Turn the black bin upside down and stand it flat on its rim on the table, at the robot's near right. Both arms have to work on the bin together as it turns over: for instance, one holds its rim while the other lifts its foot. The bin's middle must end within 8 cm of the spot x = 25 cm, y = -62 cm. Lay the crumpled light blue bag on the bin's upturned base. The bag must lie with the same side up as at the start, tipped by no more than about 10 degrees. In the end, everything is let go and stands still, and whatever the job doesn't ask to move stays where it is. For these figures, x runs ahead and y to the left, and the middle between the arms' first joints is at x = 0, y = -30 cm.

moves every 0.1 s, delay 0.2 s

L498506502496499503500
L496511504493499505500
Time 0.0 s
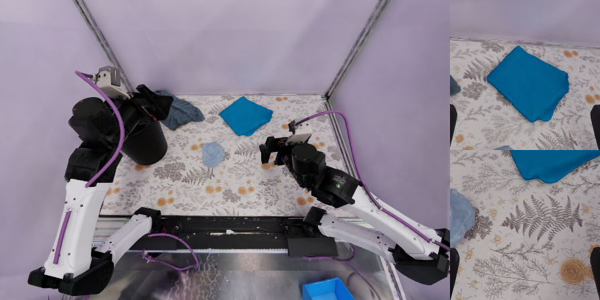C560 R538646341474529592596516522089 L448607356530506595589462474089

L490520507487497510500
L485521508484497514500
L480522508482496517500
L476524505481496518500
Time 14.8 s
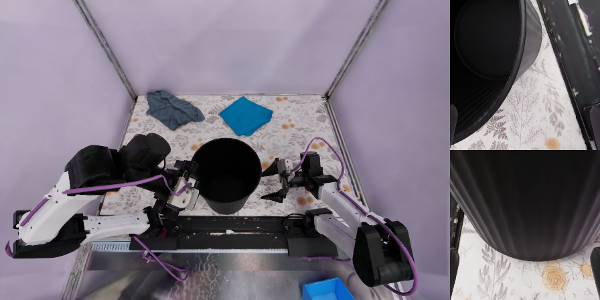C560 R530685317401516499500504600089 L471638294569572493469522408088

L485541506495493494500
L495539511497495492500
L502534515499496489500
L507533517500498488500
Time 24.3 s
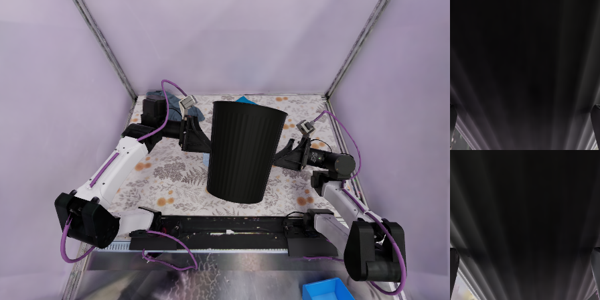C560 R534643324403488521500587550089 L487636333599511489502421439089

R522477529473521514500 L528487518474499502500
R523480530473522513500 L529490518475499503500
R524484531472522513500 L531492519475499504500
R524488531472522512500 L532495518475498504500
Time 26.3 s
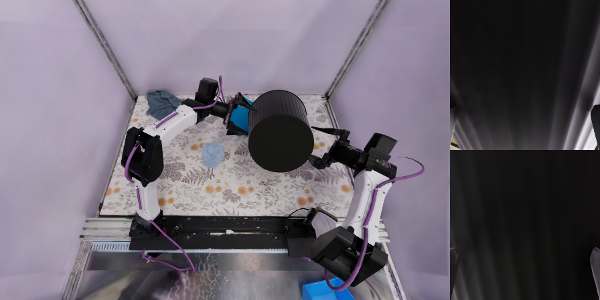C560 R569647343444539573469572438089 L521643361596518477528419551089

R505508489475504512500 L544530485478504516500
R504507488474504513500 L544531481478504516500
R503507487474505514500 L543532479478504517500
R502506485475505514500 L543534476478505517500
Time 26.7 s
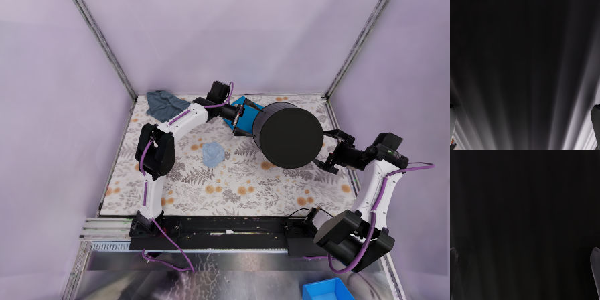C560 R576654342451557566462554425089 L529650362593523471537435567089

R501505483475506515500 L543535473479506518500
R500505482474506515500 L542536470479506518500
R498505481474506516500 L541535466479507518500
R497506479474506517500 L540534461479508518500
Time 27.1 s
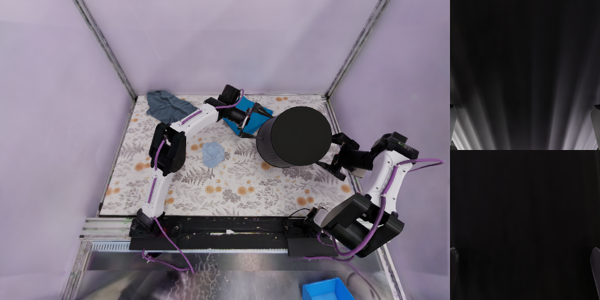C560 R583661339456573552456532416089 L537657362589527464545455577089

R497506478474507517500 L540531458479509518500
R494503480477507517500 L536526457482509516500
R490499482481506516500 L531520457485509514500
R484499488488505516500 L524518460490508509500
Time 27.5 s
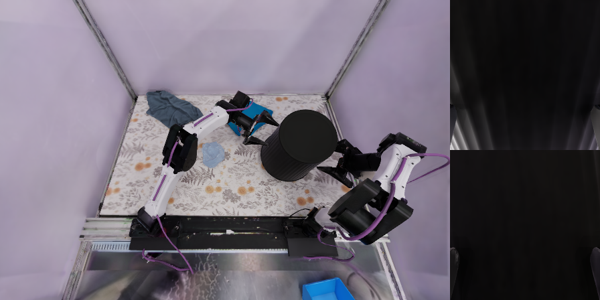C560 R589667334457584533451509414089 L544667360584532456551478583089

R481501493494504516500 L520518464494507506500
R479505497497504516500 L518522467497507504500
R478510498498504516500 L517529468497507503500
R480514498498503514500 L516535471498506504500
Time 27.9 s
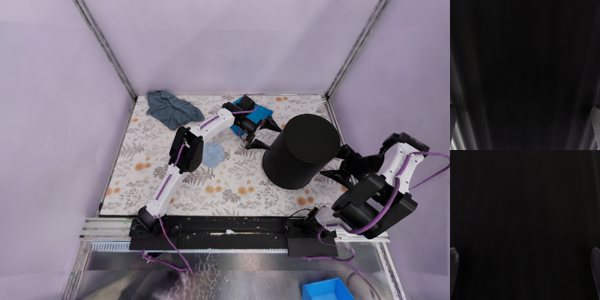C560 R591671330457587524448498414089 L547671358581534452554490584089

R481514498498503513500 L515539473499505505500
R487511498498503510500 L511530480500503505500
R492508497498503507500 L508521487501502504500
R492504497498503507500 L508513487502502503500
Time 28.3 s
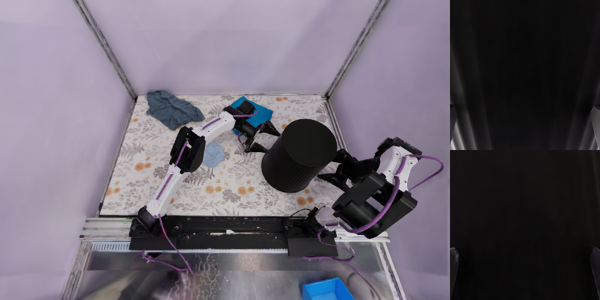C560 R591677329457588522448496415089 L547678357580535451554495584089

R495504495497503506500 L505508491502502502500
R498504493497502505500 L502505494
R500504492496502505500 L499503496502501501500
R500504492496502504500 L499502496
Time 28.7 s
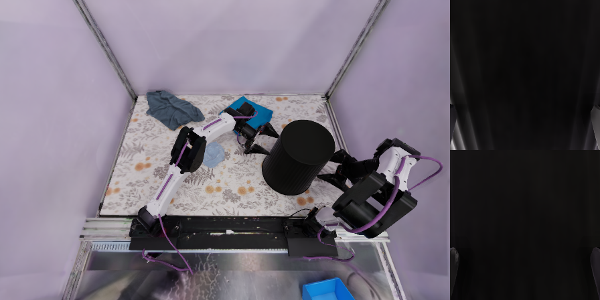C560 R591678329458588523448497415089 L547680357579537452553497585089

R502499489496501504500 L495497500
R505493487497500503500 L490493502
R504493487497500503500 L491493503
R500495489497499503500 L492494503
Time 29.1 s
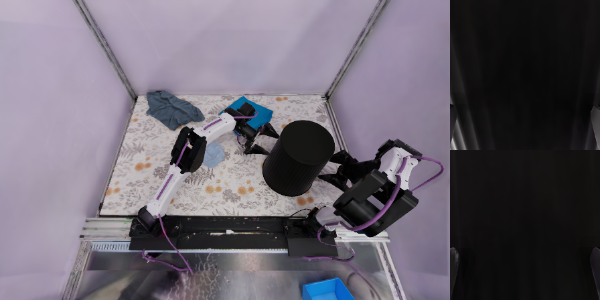C560 R593678329457587523446496416089 L547680356579538451554496584089

R494498489496498504500 L493497504
R493499489495498504500 L493499505
R494499490495498504500 L493499505
R494500490495499504500 L494499505
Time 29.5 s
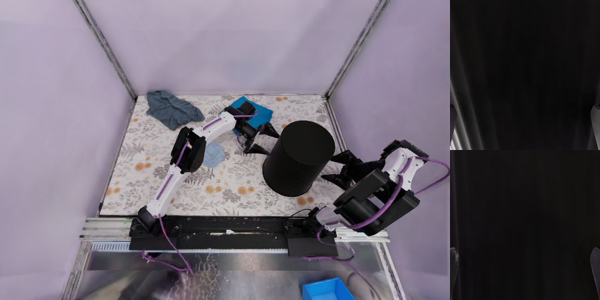C560 R595677328458587524445497417089 L547679356578538451555495583089

R496500492496499503500 L495499504
R497500494497499501500 L496499504
R499500496 L497499504
R500500498 L498499503
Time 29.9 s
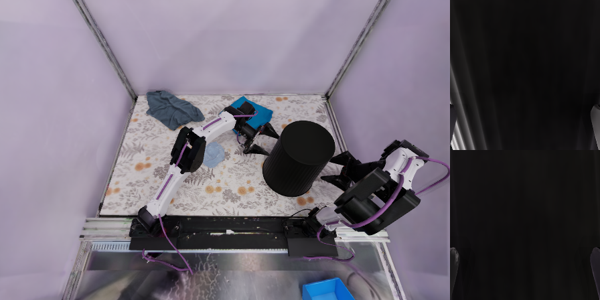C560 R593677327455587522446493416089 L546679356578538450555496583089

hold
hold
hold
hold
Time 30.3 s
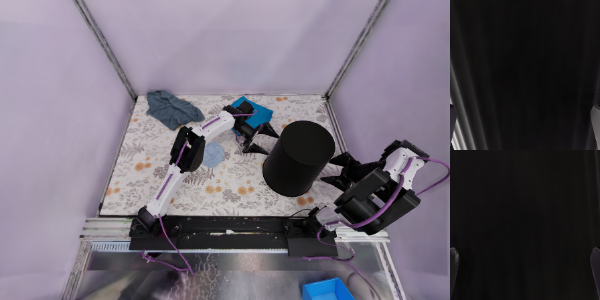C560 R593677326455587520447491416089 L545679357578538451555495583089

L498497501504500501500
L495496503509499501500
R501499500501501499500 L490492505517499501500
R501498500502501498500 L485489508523498501500
R501496499503502496500 L480486508528498501500
R501495499505502495500 L478486508530498501500
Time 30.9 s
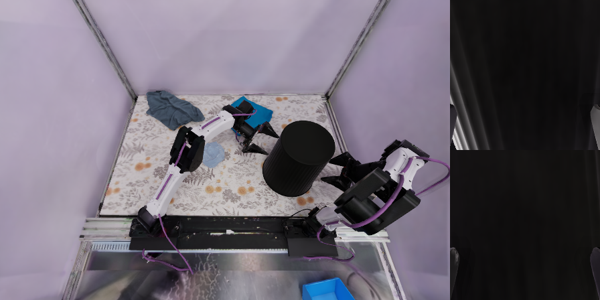C560 R593677326455587520447491416089 L544679357578542453555490583089

R501493498506502493500 L479491509532499501500
R501492498506502492500 L481496509533500502500
R501493498506502492500 L481500509533500503500
R501494498506503492500 L480502509533500504500
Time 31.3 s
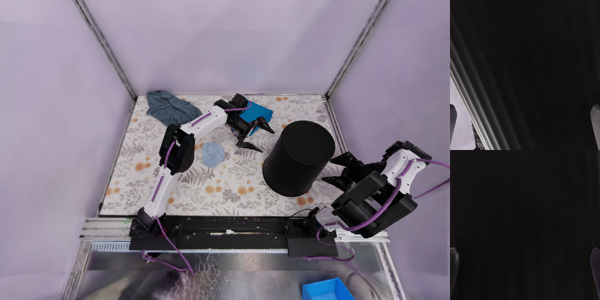C560 R594675325459588523445496417089 L538674358578552465554471579089

R502494497507503492500 L478502509534500504500
R502495497507503492500 L478500510534501503500
R501496497506503492500 L477500510535501504500
R500497498506502493500 L478501511535501504500
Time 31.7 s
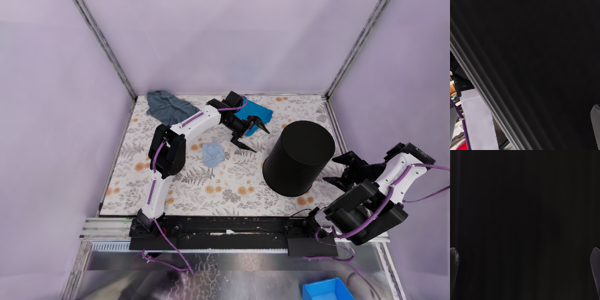C560 R594672324466589529443505418089 L532673358576562479557453567089

R500499498505502493500 L477503511535502505500
R500500498505502494500 L477504512535502505500
R500502498504502495500 L476505513535502505500
R500503499504501496500 L475506513535502506500
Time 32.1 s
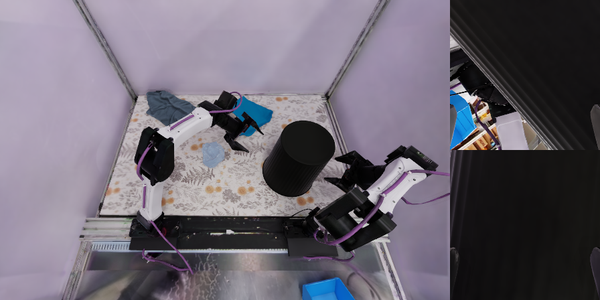C560 R595669324474590535442514420089 L525673358573568494561438550089

R500504499503501497500 L475505513535502506500
R500505500502500498500 L475504513535502506500
R500506501 L475505513535502507500
R500506501 L474505514535502507500
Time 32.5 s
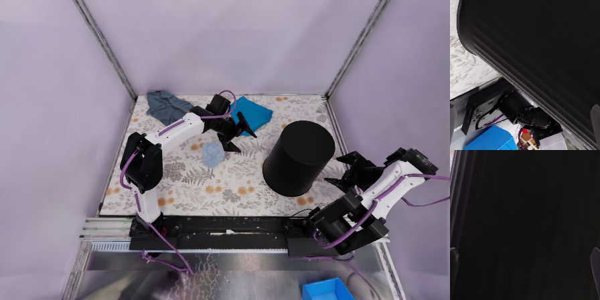C560 R594668323478590537441518421089 L517674358570571510566431530089

R500506501 L474505515535502508500
R500506501 L474506515535502508500
R500505501 L473506515535502508500
R500502501 L473506515535502508500
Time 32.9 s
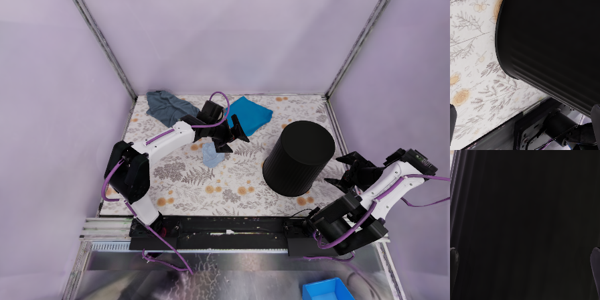C560 R594669323477590537441517421089 L508677357566570527572431505089

L472505515535502509500
L472504515535502509500
L472504515536502509500
L472504514535501509500
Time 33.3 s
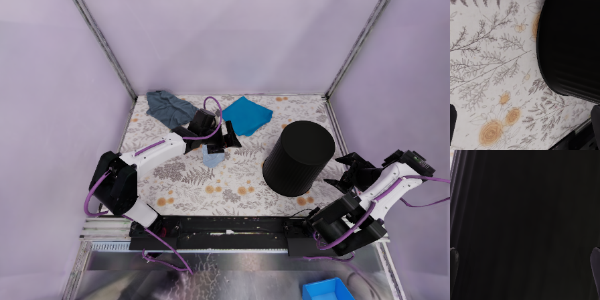C560 R594669323478590538441519421089 L501680357563567540576437487089

L471504513535501510500
L471502513535501510500
L471500513536501509500
L470500512536500509500
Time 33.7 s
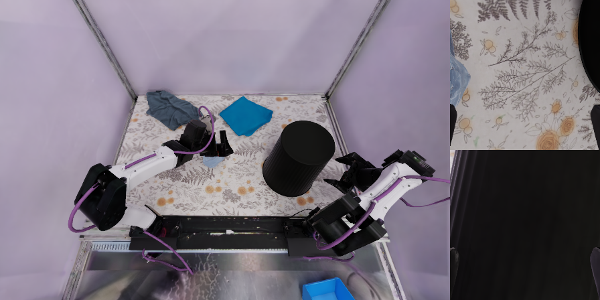C560 R594669323479590538441519421089 L492684355560559554580452465089

L470498510535500509500
L472496510534499509500
L479492511528498506500
L482491511526498505500
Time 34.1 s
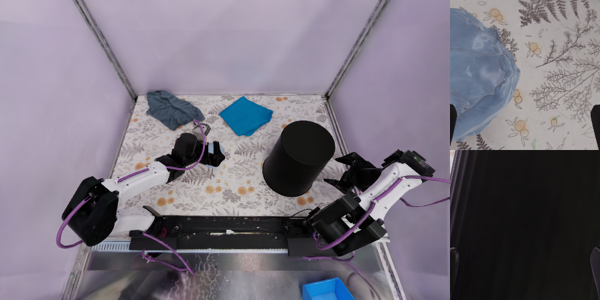C560 R594669323478590538441519421089 L484687354558551564582468452089

L483491510523498505500
L482493507521497504500
L483493506519497504500
L487492506516497502500
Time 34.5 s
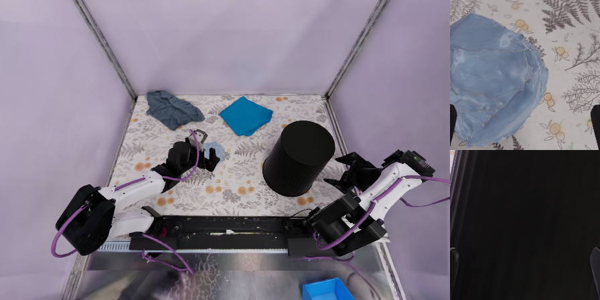C560 R594669323478590538441519421089 L479688354557541571582483445089

L488493506514497502500
L487494505513496502500
L486495504513496502500
L486496503513496502500
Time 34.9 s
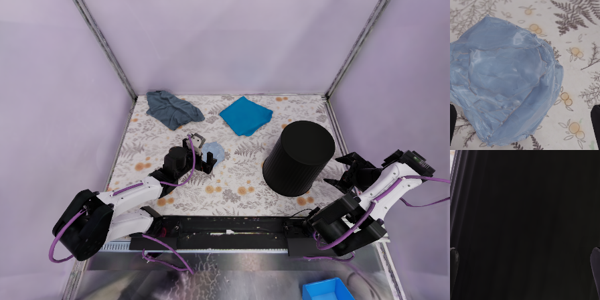C560 R594669323478590538441519421089 L476687353556535575581492442089

L489495505511496501500
L492494505509496500500
L494494506507496499500
L494495505506496499500
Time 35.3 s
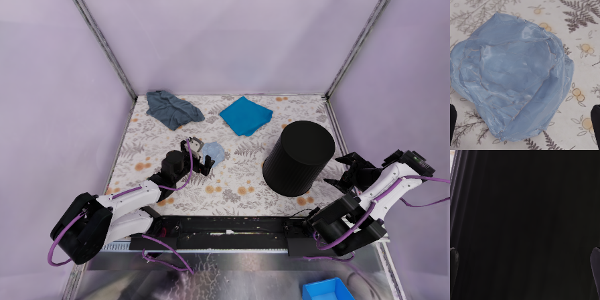C560 R594669323478590538441519421089 L474688353556532576581498442089

L494496505505496499500
L493497504504496499500
L494497504504496499500
L496496504503497498500
